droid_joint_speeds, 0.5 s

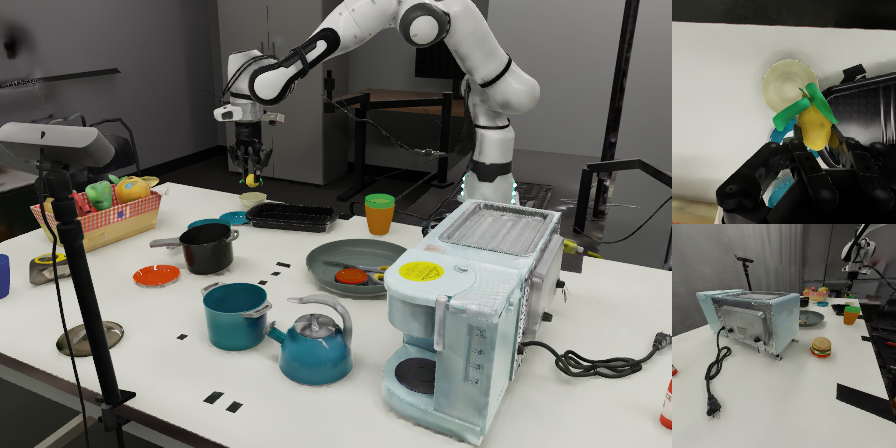R joints -39 39 -26 -91 21 125 -72, 349 -597 108, 0 1 -100, -3 100 1, 33. Camera 1616 296 555, -84 -41 -36, -44 90 0

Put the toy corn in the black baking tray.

[0.25, -0.19, -0.05, -0.39, -0.01, 0.21, 0.40, 1.00]
